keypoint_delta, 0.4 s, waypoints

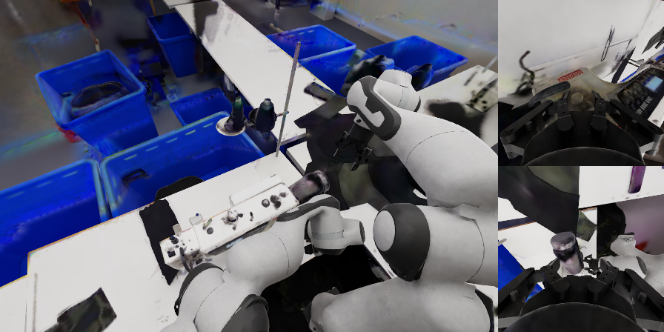R 368 631 470, -24 91 -33, 32 -25 -91, 85. L 140 879 293, -68 68 26, -72 -57 -40, 44. Camera 1004, 0 81 58, 100 0 0

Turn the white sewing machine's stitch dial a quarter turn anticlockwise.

R500501500500499500499499500 L499509506505503506499498499
